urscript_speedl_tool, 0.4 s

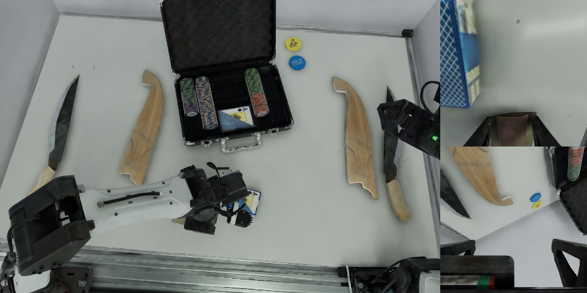R 377 625 323, -15 66 74, -88 -43 21, 95. L -33 835 161, 3 100 1, -19 2 -98, 48. Camera 851, 0 92 38, 100 0 0

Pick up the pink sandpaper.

speedl(in_tool([0.011, 0.046, 0.031, -0.10, -0.04, -0.05]), a=5) # right
rq_move(110) # right
speedl(in_tool([0.001, 0.001, -0.001, 0.00, 0.00, 0.00]), a=5) # left
rq_move(182) # left
